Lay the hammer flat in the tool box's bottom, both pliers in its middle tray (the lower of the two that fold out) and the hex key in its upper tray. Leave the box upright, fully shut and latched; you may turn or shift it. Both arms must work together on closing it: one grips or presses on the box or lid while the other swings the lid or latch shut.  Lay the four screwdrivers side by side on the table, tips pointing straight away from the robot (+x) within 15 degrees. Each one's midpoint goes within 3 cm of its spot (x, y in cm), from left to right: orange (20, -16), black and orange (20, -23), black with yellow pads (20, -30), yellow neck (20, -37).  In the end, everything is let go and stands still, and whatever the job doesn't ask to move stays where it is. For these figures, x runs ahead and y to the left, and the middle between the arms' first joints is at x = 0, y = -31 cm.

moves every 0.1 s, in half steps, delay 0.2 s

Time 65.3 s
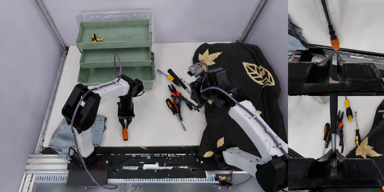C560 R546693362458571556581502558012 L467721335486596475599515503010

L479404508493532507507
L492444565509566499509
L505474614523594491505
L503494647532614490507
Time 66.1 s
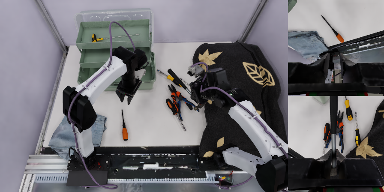C560 R546693362458571556581502558012 L470693356494600500587505451029

L523492682544636479505
L527508670539628480506
L531524655536620482500
L529568607522590487500
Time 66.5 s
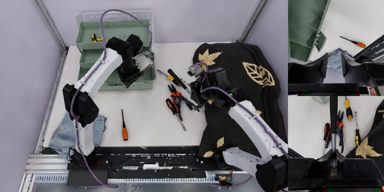C560 R546693362458571556581502558012 L470689379509598517546511412036

L526602568511564492500
L526590540507538495500
L522562531507522495500
L524526537511512492500
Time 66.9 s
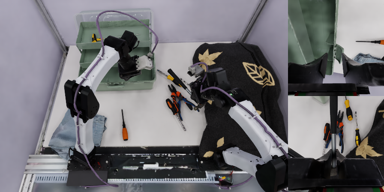C560 R546693362458571556581502558012 L471696391521596517509515402038

L520520532509508491500
L517522525505506494500
L515522521504504495500
L511522519
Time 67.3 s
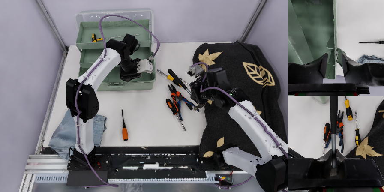C560 R546693362458571556581502558012 L472699392522596517503517401038

L506522513
L503516508
L501508504
hold
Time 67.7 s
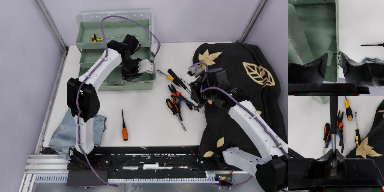C560 R546693362458571556581502558012 L474701394525595518502518402038

L498496501
L497496500
L499496498
hold
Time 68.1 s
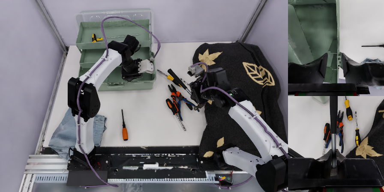C560 R546693362458571556581502558012 L474702395525595518502518402038

L499496498
hold
hold
hold
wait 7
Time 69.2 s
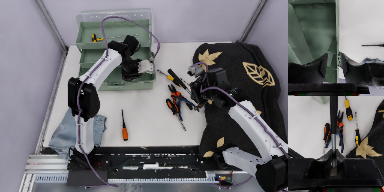C560 R546693362458571556581502558012 L474702395525595518502518402038

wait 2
L500518500
L502538499
L502558499500500500495
L502572499502500499495
L505570504503500498492
